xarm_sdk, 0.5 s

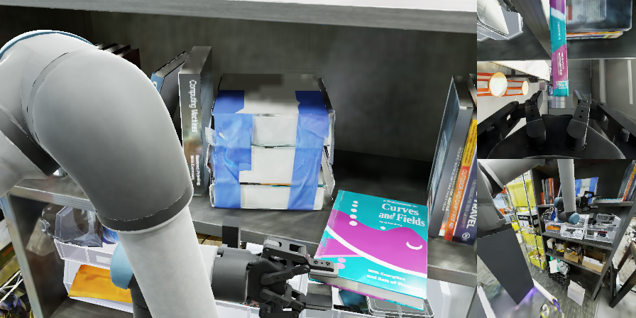R 528 -333 9, 24 -97 -3, -2 -3 100, 53. Camera 45 -403 460, 82 34 -47, 38 -92 0
arm.set_servo_cartesian([527.8, -333.1, 9.2, 91.5, -1.3, 13.9])
arm.set_gripper_position(529)

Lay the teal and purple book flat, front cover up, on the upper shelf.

arm.set_servo_cartesian([509.2, -337.9, 10.9, 99.5, -12.8, 21.7])
arm.set_gripper_position(531)
